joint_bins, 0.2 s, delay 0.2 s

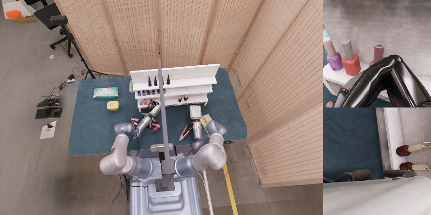R joints 47 -105 -14 -77 -37 108 -18, 438 -209 110, 52 50 -69, 82 -7 56, 21, tips -11 94 114, -30 115 140, -36 77 107, -45 70 82, -59 66 70. L joints -77 -120 30 -47 37 78 96, 521 74 94, 86 34 -37, 37 -93 0, 25, tips -1 92 114, 17 116 144, 21 79 91, 37 76 80, 50 77 62. Camera -143 14 1289, 46 -1 -89, -4 -100 0

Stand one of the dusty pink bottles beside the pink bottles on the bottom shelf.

128 128 128 128 128 128 128 71 128 128 128 128 128 128 128 128 128 128 128 128 128 128 128 127 129 128 126 128 128 127 0 128 128 128 128 128 128 128 128 128 128 128 128 128 128 128
